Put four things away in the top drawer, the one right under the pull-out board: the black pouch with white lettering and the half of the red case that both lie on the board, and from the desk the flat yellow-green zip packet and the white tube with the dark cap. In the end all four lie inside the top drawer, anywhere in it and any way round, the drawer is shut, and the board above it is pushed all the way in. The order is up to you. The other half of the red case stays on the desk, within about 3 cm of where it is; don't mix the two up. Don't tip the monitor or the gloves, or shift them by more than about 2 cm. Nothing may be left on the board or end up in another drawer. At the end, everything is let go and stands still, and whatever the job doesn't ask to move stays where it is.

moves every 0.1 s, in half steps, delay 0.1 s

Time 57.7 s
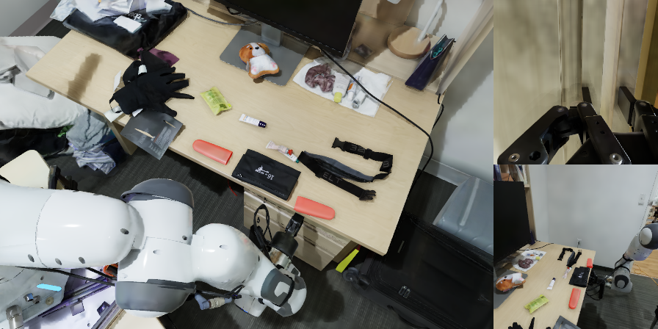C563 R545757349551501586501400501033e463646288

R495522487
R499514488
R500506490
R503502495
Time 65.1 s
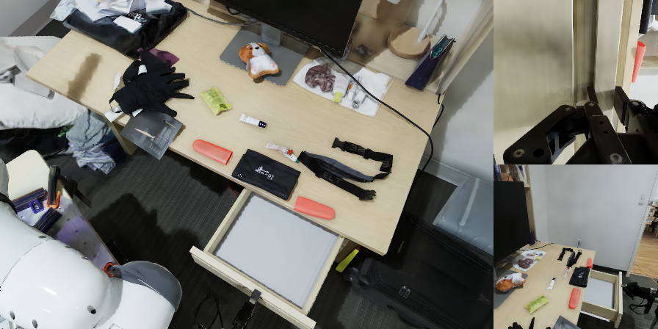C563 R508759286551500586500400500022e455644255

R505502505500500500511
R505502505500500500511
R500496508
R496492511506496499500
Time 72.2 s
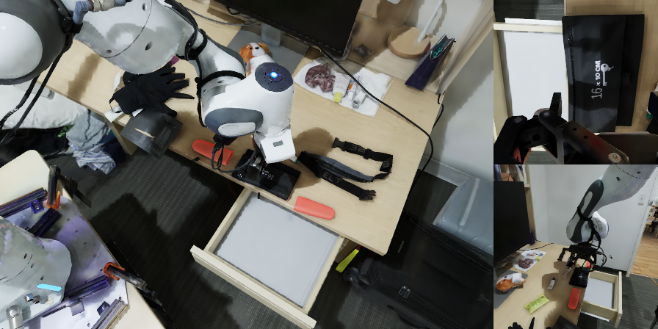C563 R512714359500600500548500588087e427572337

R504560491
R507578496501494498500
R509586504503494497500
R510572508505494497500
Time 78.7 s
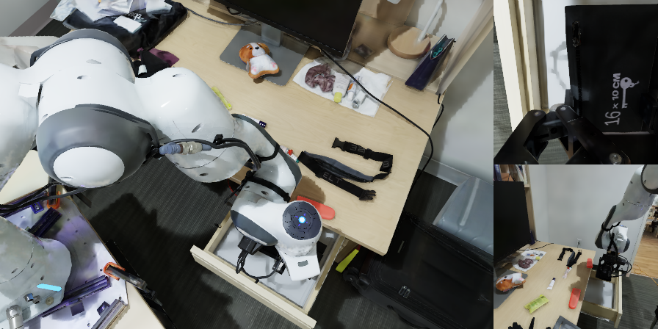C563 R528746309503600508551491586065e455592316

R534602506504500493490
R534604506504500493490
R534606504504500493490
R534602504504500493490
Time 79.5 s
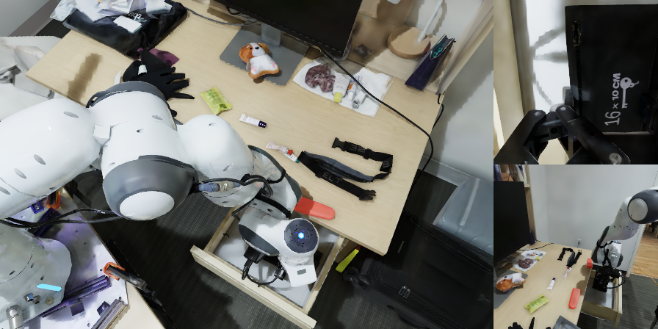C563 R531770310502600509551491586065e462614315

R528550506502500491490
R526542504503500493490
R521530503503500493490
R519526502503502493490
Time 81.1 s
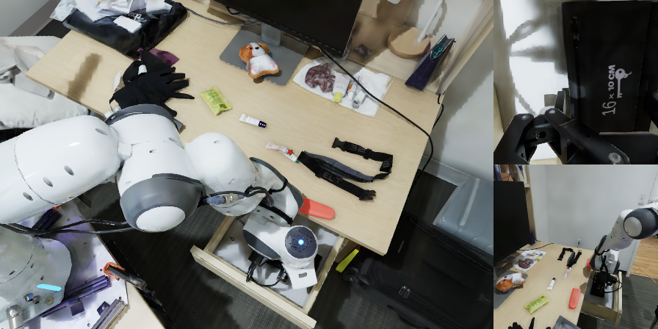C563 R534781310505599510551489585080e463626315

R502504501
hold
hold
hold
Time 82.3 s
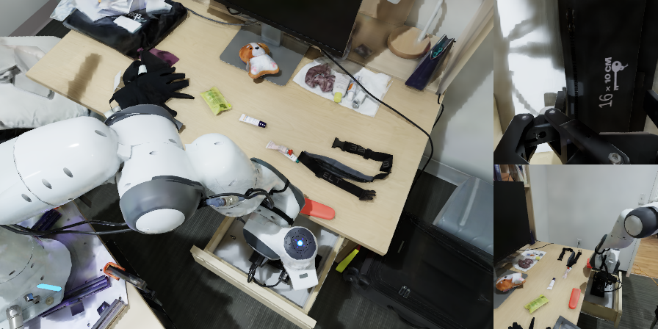C563 R536775310508599511550487585080e462620314

R458360495
R447358494497500507500
R437358492496500509500
R434344491496500509500
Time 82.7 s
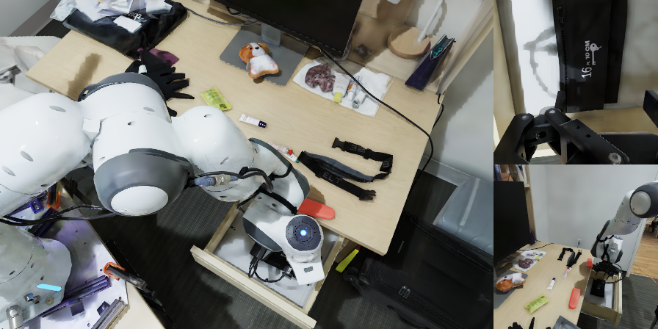C563 R536756310510599510550486586080e459603316

R433330493498500511500
R439368496498502511500
R429368504498502511500
R420368510496504511500
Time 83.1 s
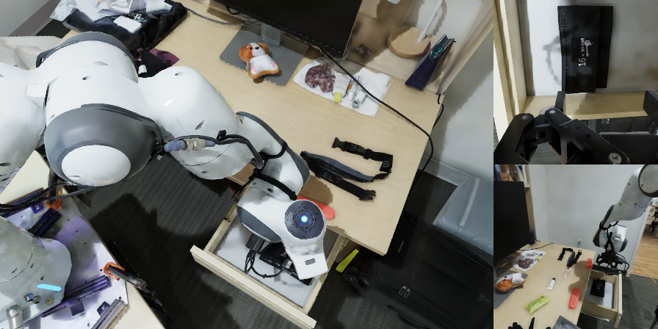C563 R533736310509599510548487586080e451586318

R403378535496504511508
R391384560496504511508
R384414576496504511505
R387442578496504511500
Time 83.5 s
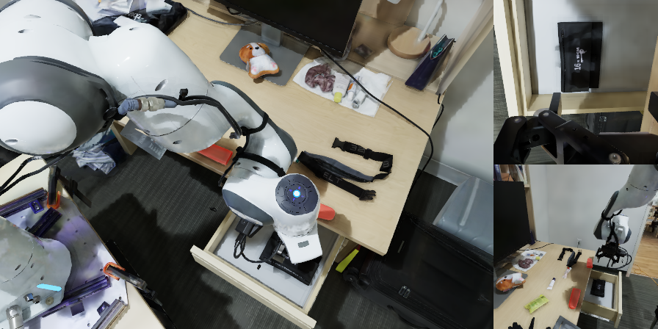C563 R525720318508599509548489587087e441574321

R395466568496504509500
R403478560494504510500
R412482553493504506500
R418482552493504506500
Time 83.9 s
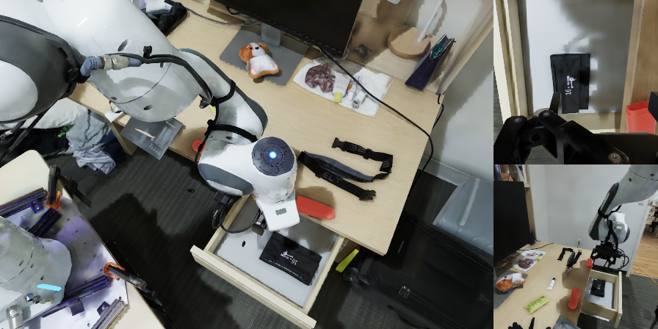C563 R513717331505600508548491587087e432568326

R421480556493504504500
R421480557493504504500e440472524
R422480555493504504500
R421480556493504504500
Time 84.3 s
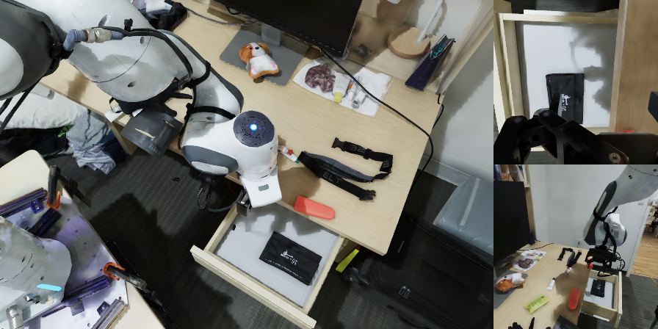C563 R504716342504600506548493587087e426566330

R422482555495504503500
R424482553495506503500
R426480552495506503500
R426480554493504504500
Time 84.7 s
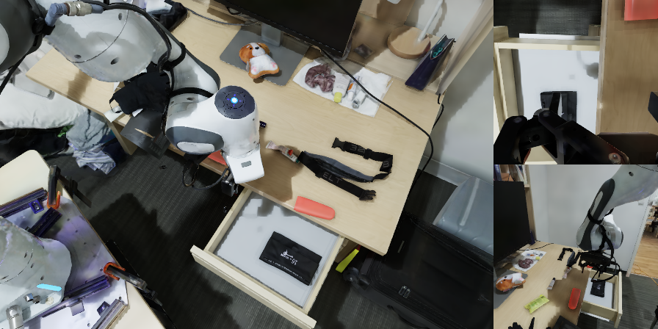C563 R495716354503600505548495588087e420564334

R426480554493504504500
R424482555495504503500
R424484553495506505500
R428484545495506505500
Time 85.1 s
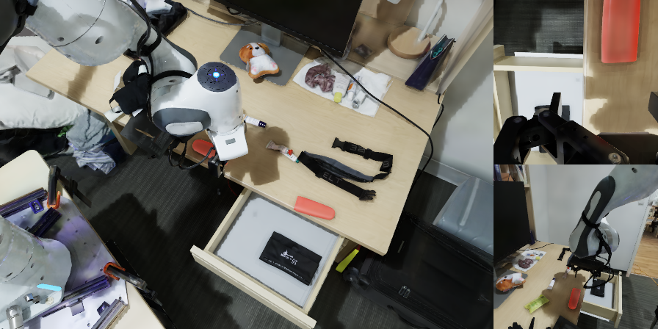C563 R487714366503600503548496588087e414563337

R444484525493506506500
R449484518493504506500
R454486513493504506500
R455486510495506505500
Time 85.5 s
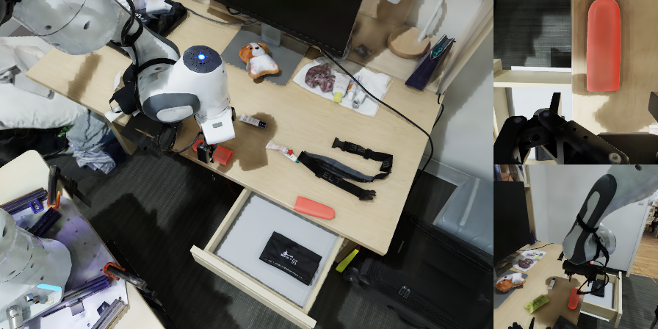C563 R481714373503600502547497588087e410563339

R459486510495506505500
R462486505495506505500
R467488499495504505500
R469488497496504507500
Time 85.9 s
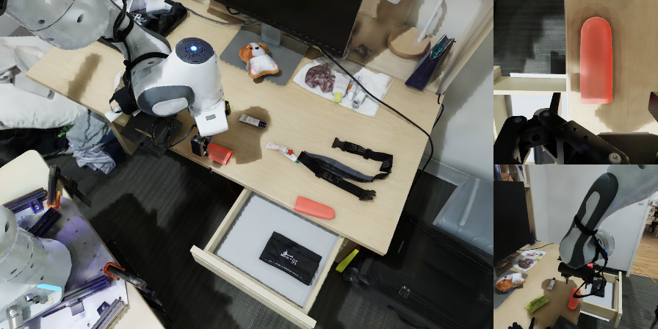C563 R478713377503600502548497588087e408563340

R470488497496504507500
R471486499496504507500
R473486500495504505500
R476488495495506505500
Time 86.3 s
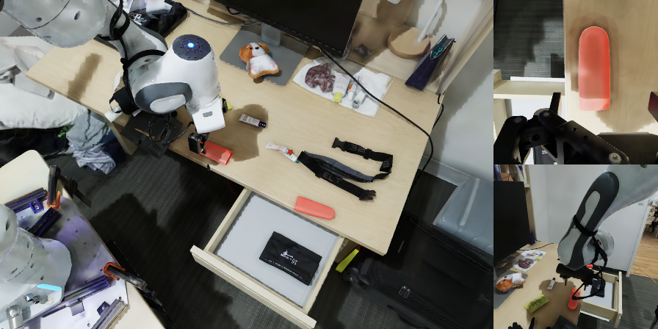C563 R476713379502600502547497588087e407563340

R480488492495506505500
R483490488495506505500
R484490485495504505500
R484490485495504505500
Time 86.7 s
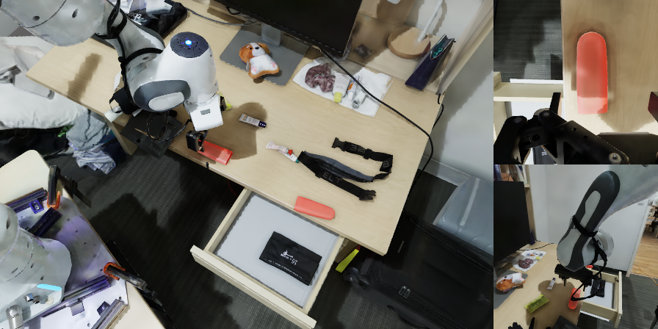C563 R475713379502600502548497588087e406563340

R484490485495504505500
R487490489497504505500
R490492492
R492496494
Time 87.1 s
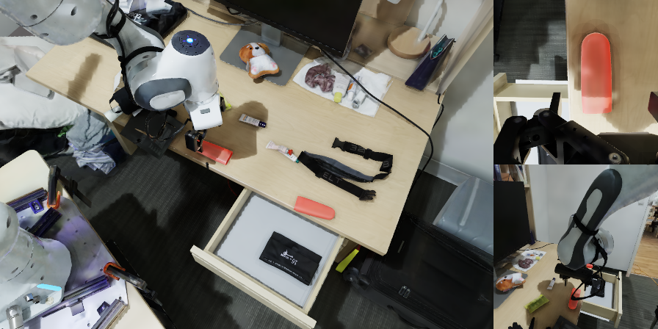C563 R474712378500600500549500587087e406562340

R493498496
R495500497
hold
hold
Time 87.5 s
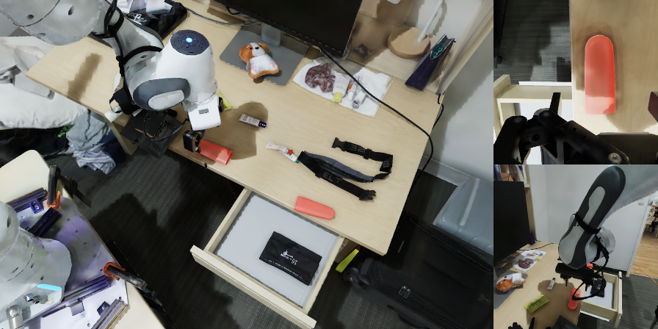C563 R473712378500600500550500587087e405561339

hold
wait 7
R509530504500492498478
R514560507500484498478
R516564507500484498482
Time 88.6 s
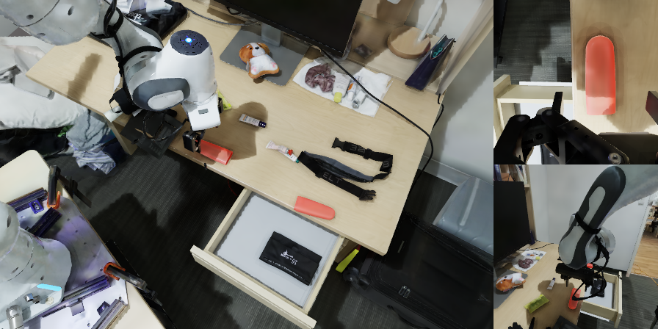C563 R473714378500600500546500589070e407563340

R516586507500488500491
R518600508500492500500
R517588510
R515574511
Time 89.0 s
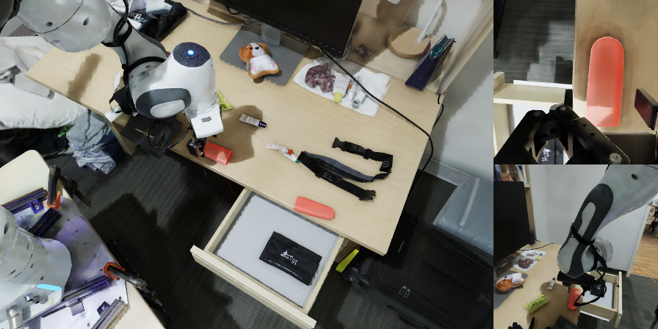C563 R473722377500600499543501590065e410567344

R513560513
R511542514
R509532514
R509526512
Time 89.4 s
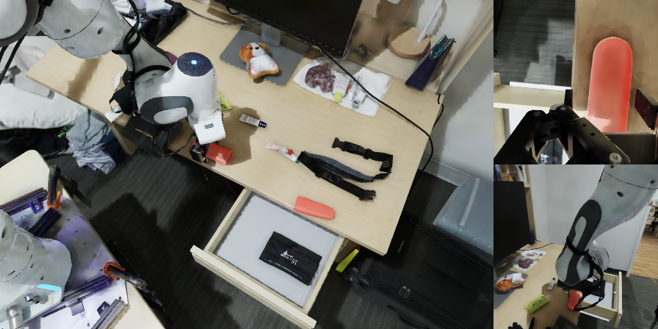C563 R474728377500600498543502590065e412572347

R509522510
R508520508504498499460
R506518509504498499460
R506518509502498500460
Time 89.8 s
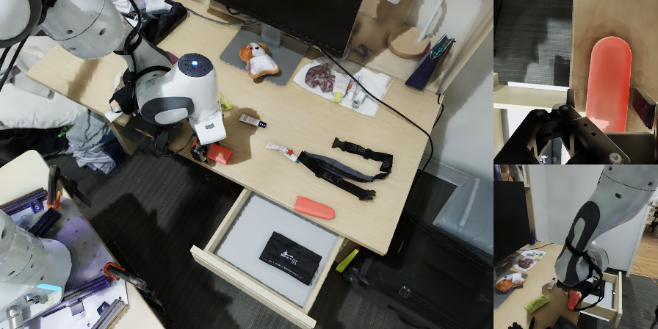C563 R474728378500600498543501590052e413572348

R504518507502498501460
R506518507502500500460
R505518505502500500460
R502518501500500500460
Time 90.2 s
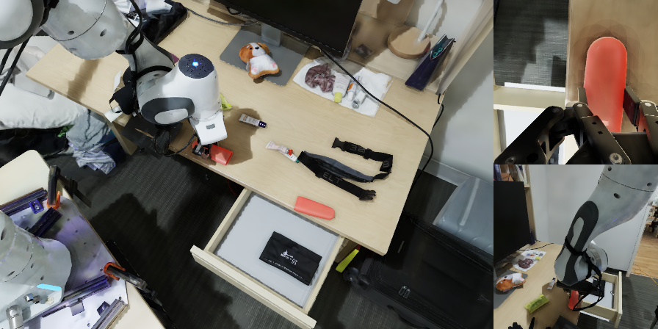C563 R475728379500600500543500590040e413572348

R500518500498498500460
R500518500
R500518500
R500518498
R500518498
R498470499
R498422499
R498422499
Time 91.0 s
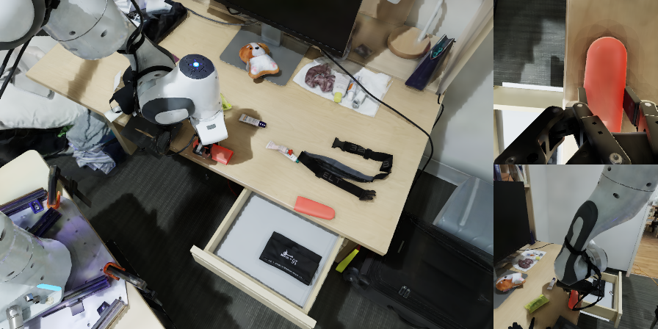C563 R476727379501600500541499591040e413571347

R489430498
R480454494
R478474485497504505490
R479482482495504503490
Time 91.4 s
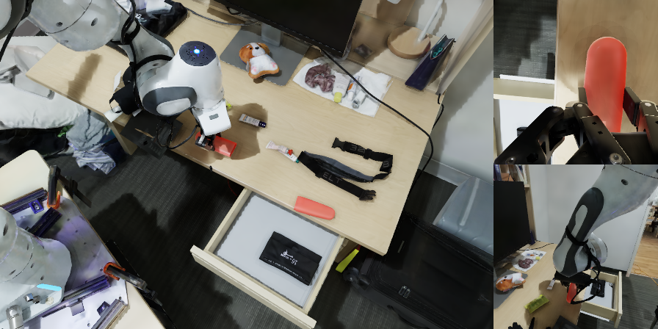C563 R477720380502600501541498591040e410568345

R479484482495504503490
R483484488
R486486495
R493490497
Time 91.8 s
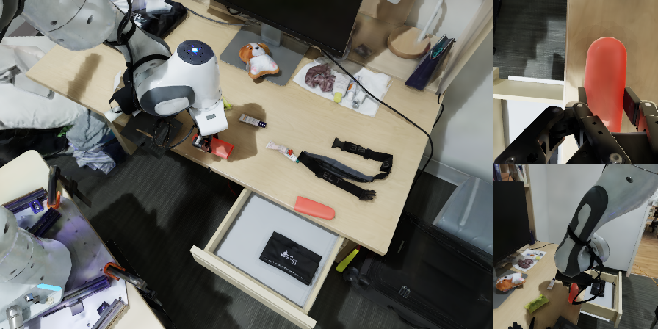C563 R475719379501600499542501591040e409567344

R500494498
hold
R504502501
R502504501
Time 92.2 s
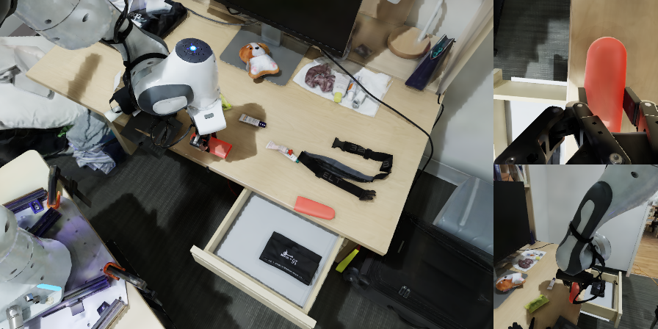C563 R475718377500600499543501590040e409566342

R502504501
R502504501
R502504501
R502504501
R502504501
R502504501
R510504473
R520504444500502500490
R526502426
R532498410
R533494406503502497490
R527490414505502497490
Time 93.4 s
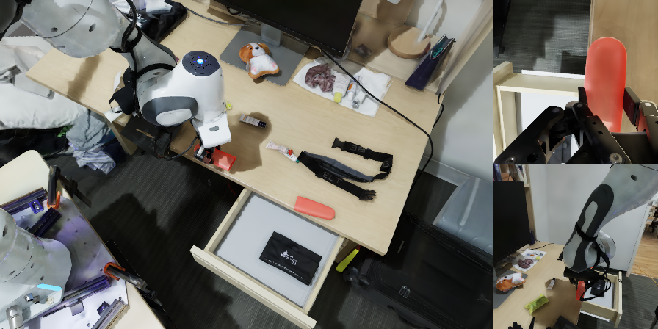C563 R480720364499600497545503589040e412565340

R523486414506502499490
R521484415506502499490
R522484419508502498490
R524484416507502496490
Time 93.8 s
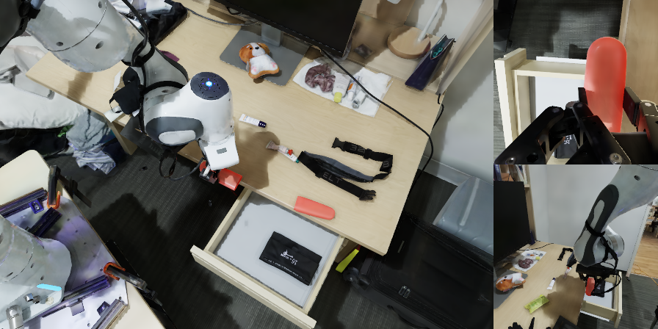C563 R483720353499600497546503589040e416564336

R525486412507502496490
R522486417505502497490
R524494416505502497490
R526500416505504497490
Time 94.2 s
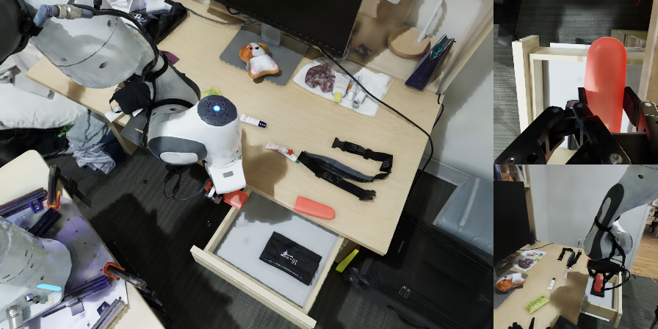C563 R487719338498600498548503588040e420563331

R525504422505502497490
R525526431505502497490
R523548441503502495490
R523562449
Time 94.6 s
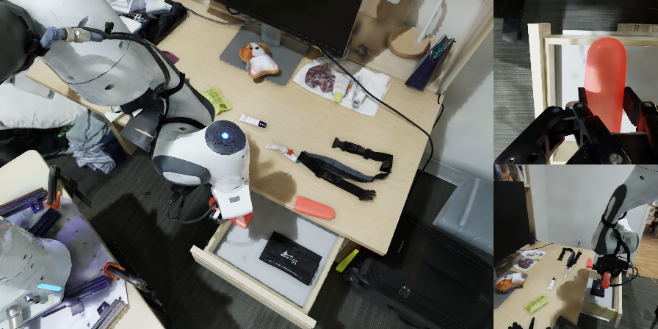C563 R490721328498600500550501587040e425564328

R523582466
R526596481
R527600492
R528606496
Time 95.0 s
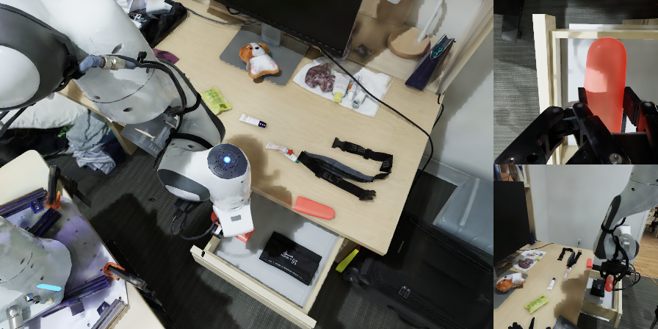C563 R491732323498600499550501586040e433571328

R528610498
R528604498
R529606499
R529608499
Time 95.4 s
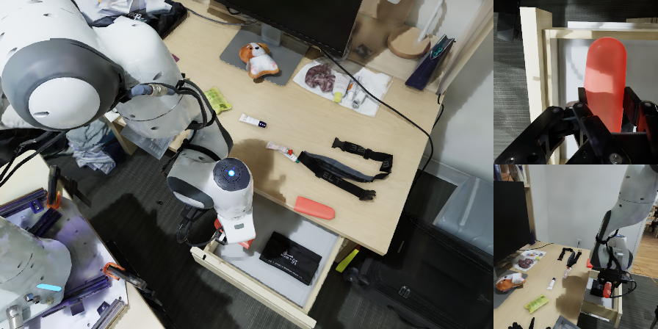C563 R492745323498600499550502587040e443582329

R527604500
R526606498
R526608498
R526604498501502496490
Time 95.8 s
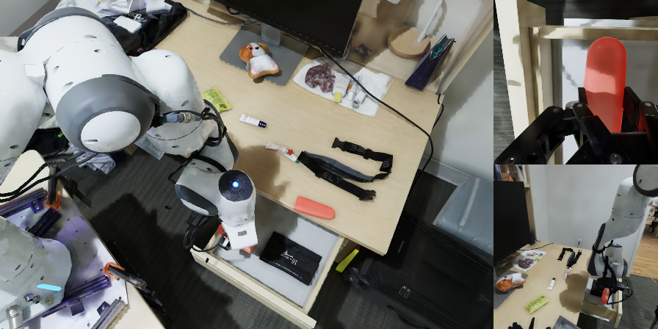C563 R493759323498600499550502587040e450594329

R526598498501502496490
R523588501503502495490
R517580502503502495490
R519566502501502494490e516570500
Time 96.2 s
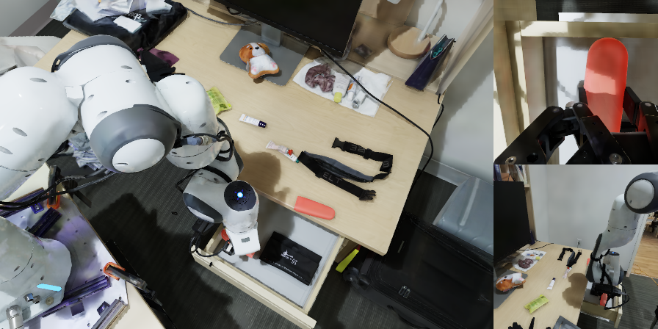C563 R495772323497600499550502586040e455606328

R518554500501502494490e511558504
R518544500501500494490
R516532500501500494490
R513528501
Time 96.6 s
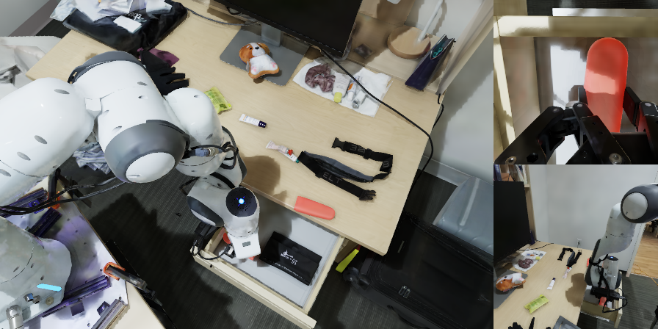C563 R496777323498600500551501586040e456611328

R513526501
R510526500
R510524498
R510522498
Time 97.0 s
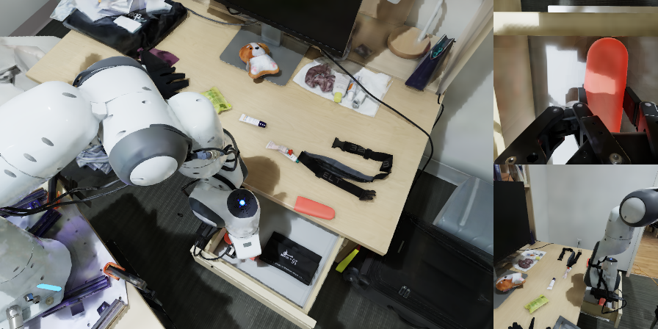C563 R496780324498600500551501586040e457614328

R510522498
R508520498499500496514
R507520496499500496514
R505518497499500496514
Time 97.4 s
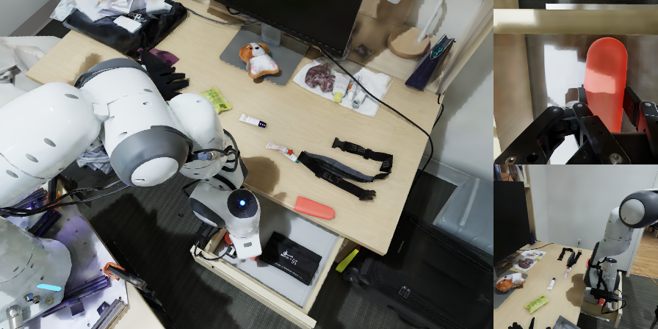C563 R497780324498600500551501586046e457615328

R505516497499500496508
R505512497
R507510496
R505508497
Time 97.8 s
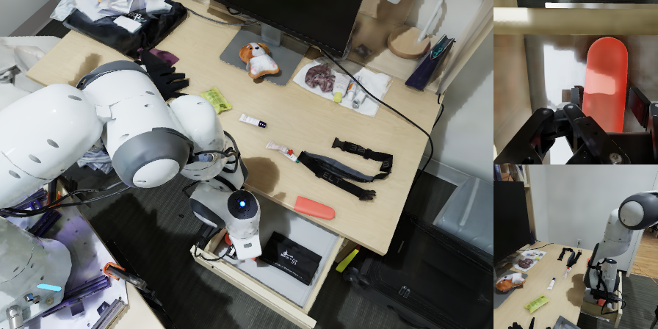C563 R497782323499600500551501586054e457616328

R504506499
hold
hold
hold
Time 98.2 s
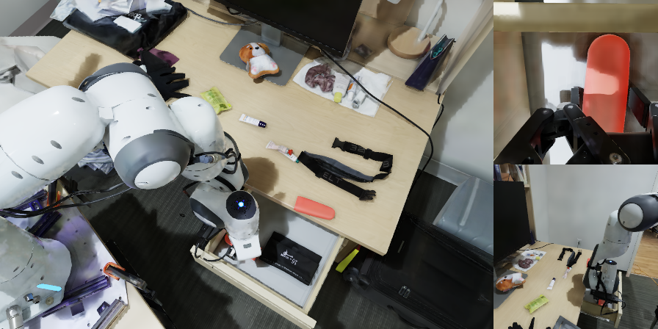C563 R497783323500600499551501586054e457617328

hold
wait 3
R494450499
R489400498
R482354500500498502500
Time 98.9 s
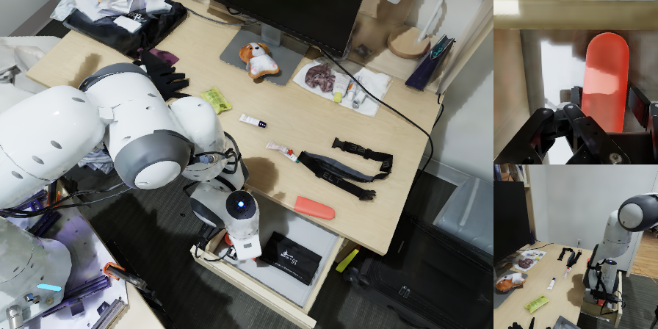C563 R498781323501600499551500586054e456613328

R473320500
R469352497
R456350498501498506500
R450348495499498506500
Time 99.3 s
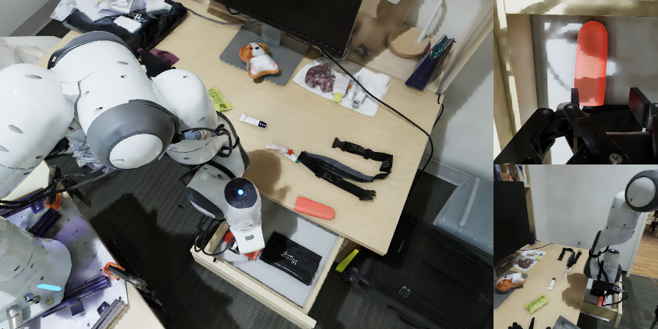C563 R499759324503600500549498587054e450595329

R447334492500498508500
R447320494500500508500
R451360499500502508500
R444362513502502508500
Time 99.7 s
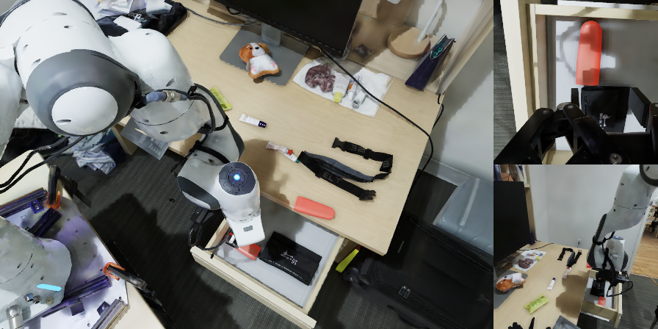C563 R499740323504600500547499588054e440580330

R440362524500500508500
R439374555500498508533
R434384587500498508533
R434420604502498508530
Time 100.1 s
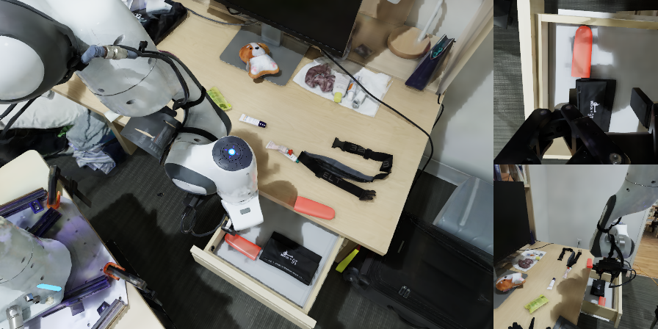C563 R496723331503600500545499590066e428568331

R439450600499498506521
R446474586497500507512
R456488576496500507500
R464492574496500507500
